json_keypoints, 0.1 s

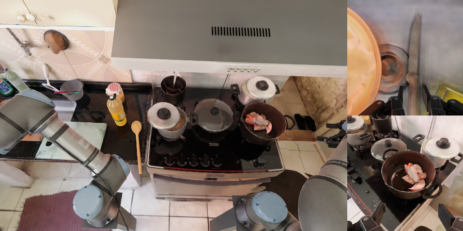R 281 -602 334, 50 50 -70, 70 -71 0, 88. L 481 885 -99, 17 2 -98, 8 -100 -1, 34. Camera -138 37 1062, 55 -1 -83, 2 -100 2
{"right": {"points": [220.2, -662.5, 418.7, 242.8, -564.1, 334.4, 318.6, -640.5, 334.3]}, "left": {"points": [460.3, 882.4, 19.5, 483.3, 857.9, -98.9, 478.8, 911.9, -98.5]}}

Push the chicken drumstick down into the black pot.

{"right": {"points": [220.3, -662.7, 418.7, 242.8, -564.3, 334.4, 318.7, -640.6, 334.2]}, "left": {"points": [460.1, 882.0, 29.2, 482.9, 857.6, -89.1, 478.4, 911.0, -88.9]}}
